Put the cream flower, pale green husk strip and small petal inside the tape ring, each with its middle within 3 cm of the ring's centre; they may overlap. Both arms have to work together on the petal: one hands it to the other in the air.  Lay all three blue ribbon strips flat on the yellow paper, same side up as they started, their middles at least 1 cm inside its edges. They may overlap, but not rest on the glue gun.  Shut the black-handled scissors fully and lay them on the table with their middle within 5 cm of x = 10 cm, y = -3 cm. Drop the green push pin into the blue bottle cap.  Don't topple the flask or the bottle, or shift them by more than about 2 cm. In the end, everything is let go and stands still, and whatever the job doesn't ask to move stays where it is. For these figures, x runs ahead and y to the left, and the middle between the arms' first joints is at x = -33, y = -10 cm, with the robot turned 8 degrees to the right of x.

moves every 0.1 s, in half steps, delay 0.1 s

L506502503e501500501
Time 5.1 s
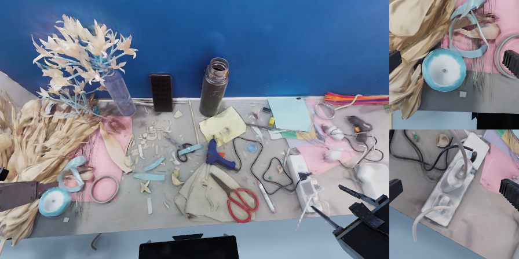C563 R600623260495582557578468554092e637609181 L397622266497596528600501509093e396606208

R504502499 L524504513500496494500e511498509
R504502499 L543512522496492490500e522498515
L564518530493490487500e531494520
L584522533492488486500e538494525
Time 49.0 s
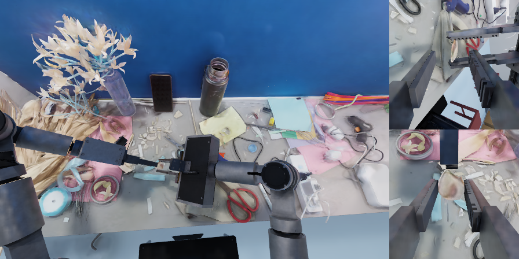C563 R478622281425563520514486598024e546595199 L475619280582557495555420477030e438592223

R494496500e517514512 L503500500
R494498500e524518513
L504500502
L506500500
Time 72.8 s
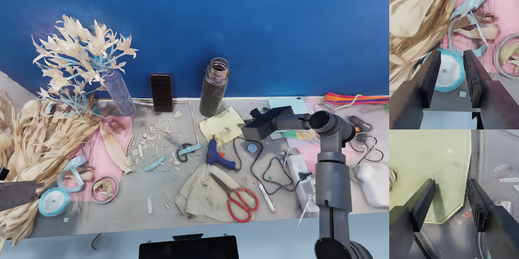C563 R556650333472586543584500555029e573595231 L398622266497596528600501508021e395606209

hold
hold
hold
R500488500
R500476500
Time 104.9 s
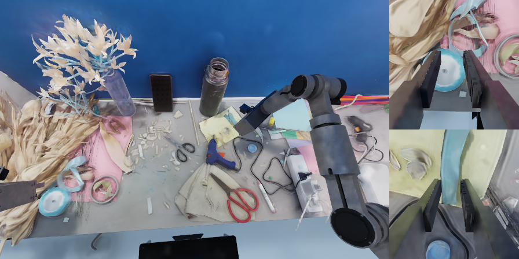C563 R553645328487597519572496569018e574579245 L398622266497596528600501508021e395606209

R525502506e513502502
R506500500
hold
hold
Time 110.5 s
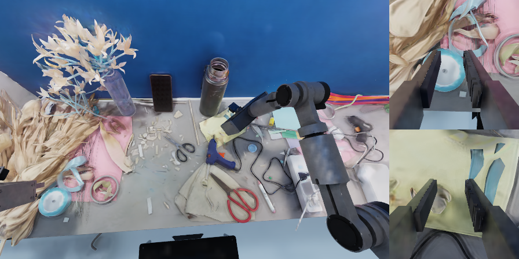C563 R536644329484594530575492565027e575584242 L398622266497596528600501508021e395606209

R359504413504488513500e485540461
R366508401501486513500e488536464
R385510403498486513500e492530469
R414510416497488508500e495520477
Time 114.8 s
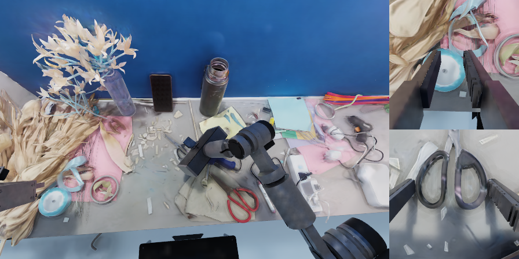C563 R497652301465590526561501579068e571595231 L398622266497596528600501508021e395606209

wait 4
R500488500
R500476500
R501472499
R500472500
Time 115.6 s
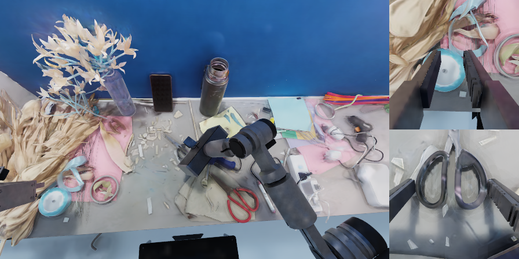C563 R498650301466590525561501580068e571595231 L398622266497596528600501508021e395606209

R500484500
R500496500
hold
hold
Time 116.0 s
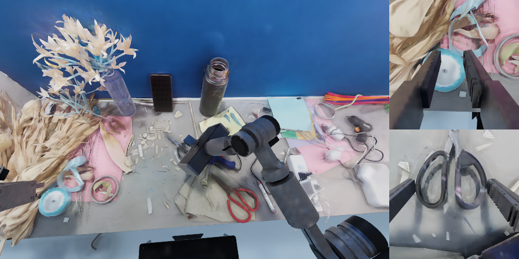C563 R498647301466590525561501580068e570594231 L398622266497596528600501508021e395606209

hold
R494500494e497500500
R479502473500504497490e492504491
R460502447500508497490e485508484
R447500424499508499490e481512477
R440500408500510500490e479512473
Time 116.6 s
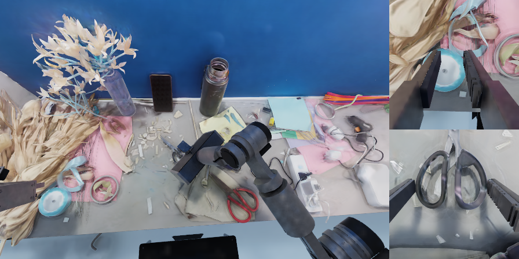C563 R492647294468591527565500576068e569595229 L398622266497596528600501508021e395606209

R438500404501510501490e479512470
R445500408501508501490e481510474
R458498424e483506480
R474498453500502500490e490504487
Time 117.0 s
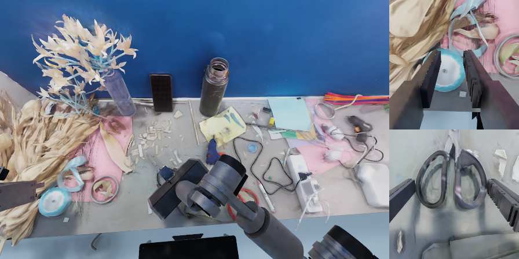C563 R480647275469591529570500572068e565598224 L398622266497596528600501508021e395606209

R489500480e497502494
R499500496
hold
hold
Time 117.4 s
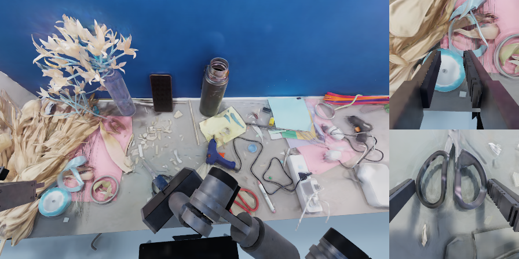C563 R478647270470591529570501571068e563598223 L398622266497596528600501508021e395606209

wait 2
R500504500
R499508499
R500510500
R500508500
R500508500
R500508500
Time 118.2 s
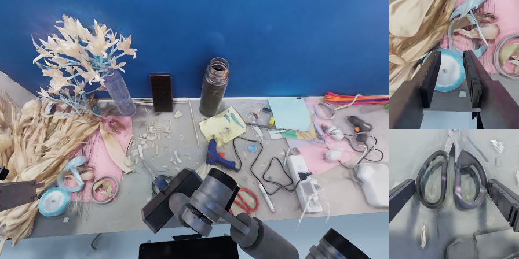C563 R478648270469591529570501571068e564598222 L398622266497596528600501508021e395606209

R500506500
R500504500
R501504501
R501506501
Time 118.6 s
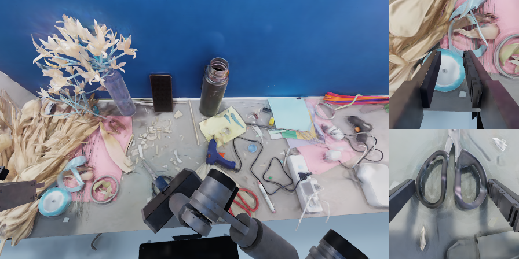C563 R478649270469591529570501571068e564599222 L398622266497596528600501508021e395606209

R500506500
R500504500
R499504501
R500506500
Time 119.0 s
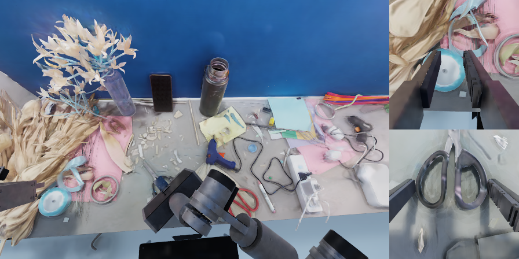C563 R478650270469591529570501571068e564599222 L398622266497596528600501508021e395606209

R500506500
R500504500
R500504500
R500504500
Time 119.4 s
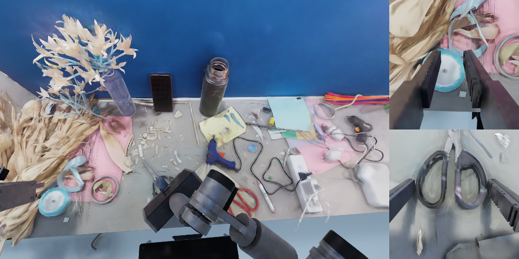C563 R478651270469591529570501571068e564599222 L398622266497596528600501508021e395606209

hold
hold
hold
hold
R500500500500500500515
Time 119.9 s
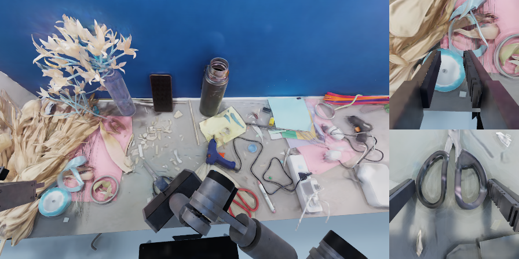C563 R478652270469591529570501571068e564599221 L398622266497596528600501508021e395606209

R500500500500500500515
R500500500500500500512
hold
hold
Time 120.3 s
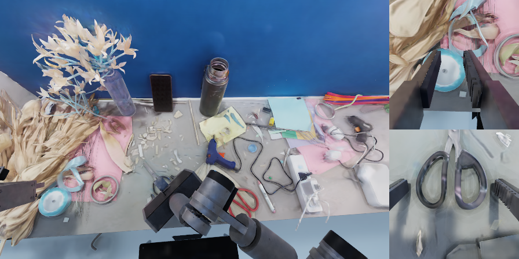C563 R478652270469591529570501571081e564599222 L398622266497596528600501508021e395606209

hold
R500488500
R500476500
R500472500
R500472500
R500472500
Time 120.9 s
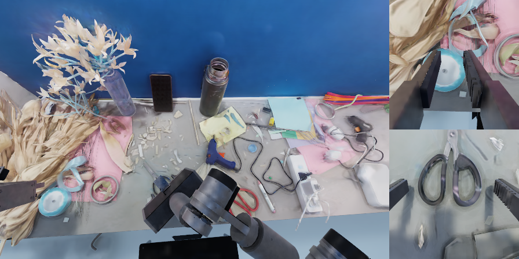C563 R479648270470591530570500571081e564598222 L398622266497596528600501508021e395606209

R500480500
R500480500
R500474500
R500470500
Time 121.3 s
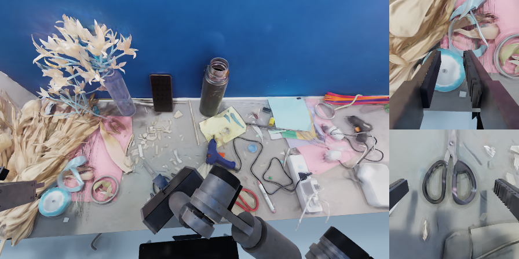C563 R479643270470591530570500571081e563597224 L398622266497596528600501508021e395606209

R500472500
R500472500
R500478500
R500490500
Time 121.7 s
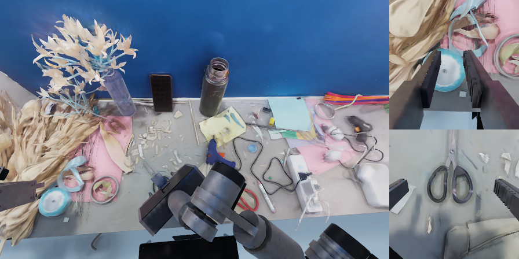C563 R479637270470591530570500571081e562595225 L398622266497596528600501508021e395606209

hold
hold
hold
R507502504e503502500
R528508515500498494500e508502503
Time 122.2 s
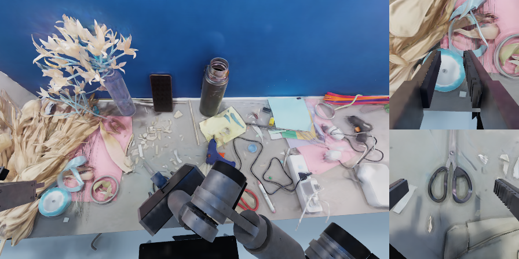C563 R479636270470591530570500571081e562595226 L398622266497596528600501508021e395606209

R556514530500496486500e514502509
R584520541499496479500e520502512
R609522548496496473500e527504513
R631524547492494472500e532504516
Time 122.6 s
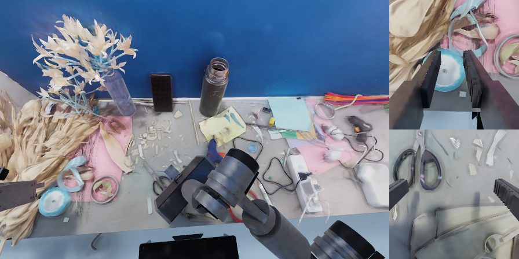C563 R492639277480594528567493574081e565595227 L398622266497596528600501508021e395606209

R645524541488492470500e538506516
R656522536485490470500e542504518
R658516523481490471500e543504517
R662512511477490473500e545502518
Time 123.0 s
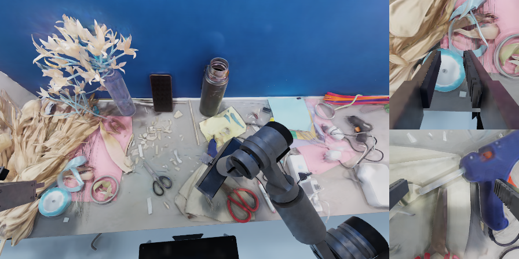C563 R523644285499598518559486580081e573596231 L398622266497596528600501508021e395606209

R656506501475490477500e546502517
R647502492474492481500e545502515
R633496483472492485500e542500512
R616492477473492490500e538498511
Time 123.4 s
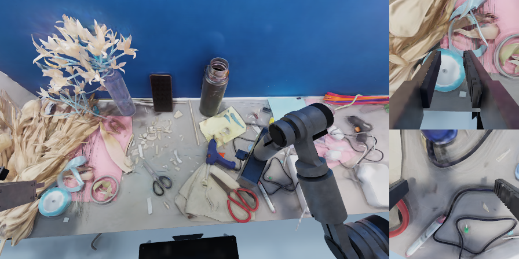C563 R555645284515599500550493586081e582596234 L398622266497596528600501508021e395606209

R595492475478494494500e534500509
R575492478480496497500e528498506
R554492481484498498500e520498506
R531494489492498500500e511498503
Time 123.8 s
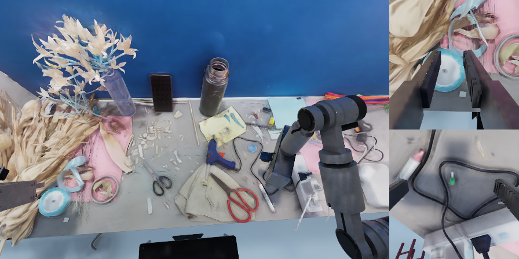C563 R574643280519597485545505589081e588596236 L398622266497596528600501508021e395606209

R510498496e504500502
hold
hold
hold
